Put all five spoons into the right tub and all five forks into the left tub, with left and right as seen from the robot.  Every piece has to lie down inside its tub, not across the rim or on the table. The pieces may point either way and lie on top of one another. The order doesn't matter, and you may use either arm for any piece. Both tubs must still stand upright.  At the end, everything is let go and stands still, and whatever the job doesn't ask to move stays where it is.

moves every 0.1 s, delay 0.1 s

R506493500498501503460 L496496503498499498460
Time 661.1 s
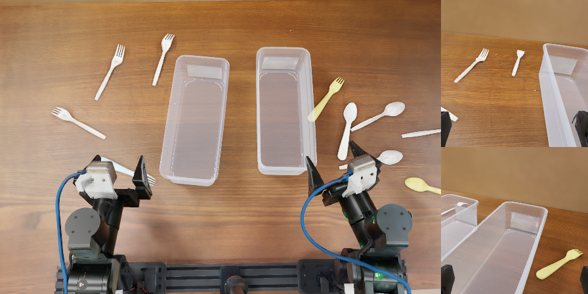C572 R556680310467512594594497534095 L448686306506522597599485497095

R512486499496501506460 L493492507495499496460
R523480499490502511466 L486486515490498492462
R527469498487502516484 L482474522489498489479
R533470498481503521492 L478469530486497486491
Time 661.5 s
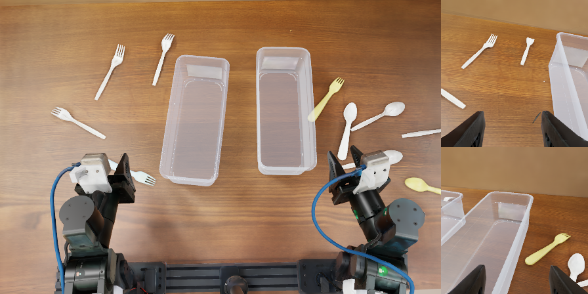C572 R567681311476524594597510522041 L442688309502537593598480506035

R536475498477503524500 L476470536485496485500
R542480498474507526500 L472473541482493484500
R547482499473511525500 L467477543479490483500
R552488498472518523500 L462482545477486484500
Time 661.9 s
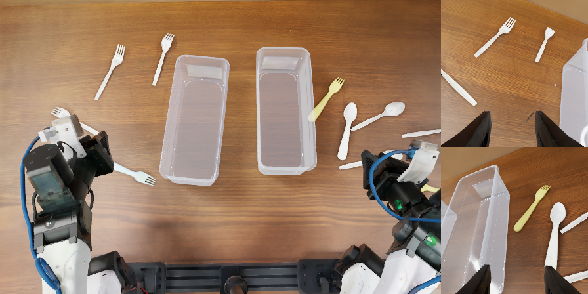C572 R582682308476554580587549493041 L432685320503562578591467524035

R557494497470524521500 L459486546476483485500
R562504495466531519500 L457492546475479487500
R565509493464536517500 L453500545474475490500
R568513491463542514500 L452507543474473493500
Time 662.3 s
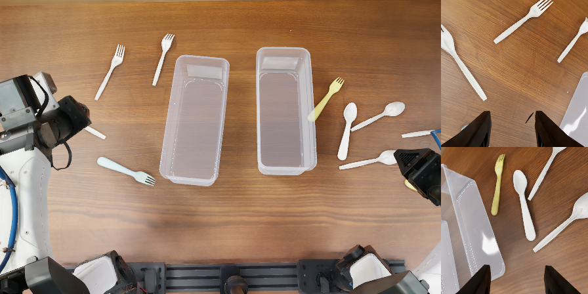C572 R599685307476577560564559450041 L421686333505586550578465552035

R570515490462547512500 L451511541474471496500
R572515489463552508500 L455515533474472499500
R573516487463555504500 L458518526474473501500
R569516485465555500500 L469519509477478502500
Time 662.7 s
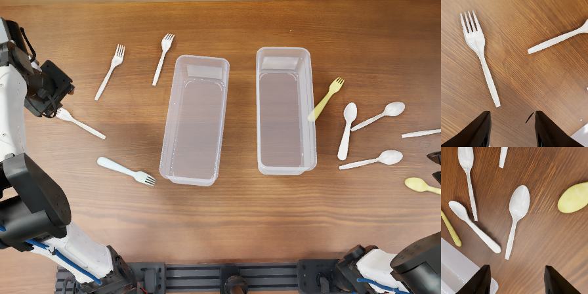C572 R619692305487594532526535410041 L410692343504599516560485579035

R565516484466555497500 L478520498480483502500
R549512484473545495500 L486511495488489502500
R535509485479535494500 L487503502496493503500
R522501489487523495500 L489498504500496503500
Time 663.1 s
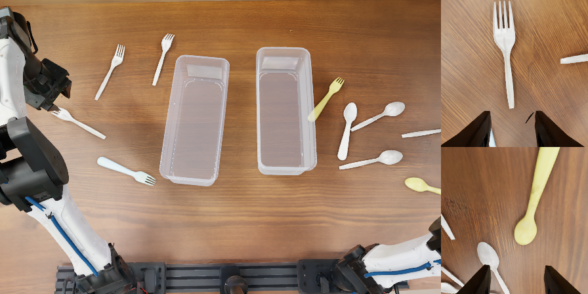C572 R632698301494600508487507401041 L407698342504600499550499586035

R516497495493514495500 L490497503501497503500
R512495499497508495500 L491498502500497502500
R510494501499505496500 L491499502500498502500
R509494502500503497500 L493499502
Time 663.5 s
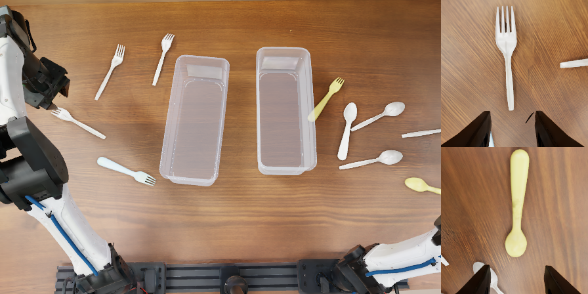C572 R635700298496600500474499403041 L406697342502600499549500587035

R509494502500503497500 L496501501
R506496501
R503499500
hold
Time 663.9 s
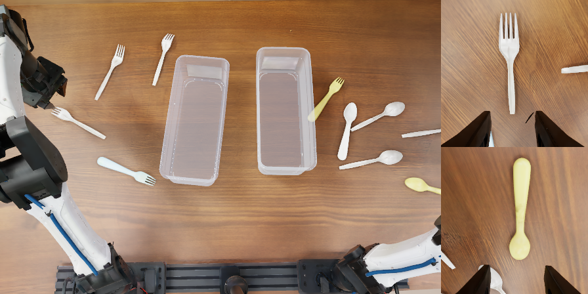C572 R637698299499600500472500404041 L405697342501600499548501588035

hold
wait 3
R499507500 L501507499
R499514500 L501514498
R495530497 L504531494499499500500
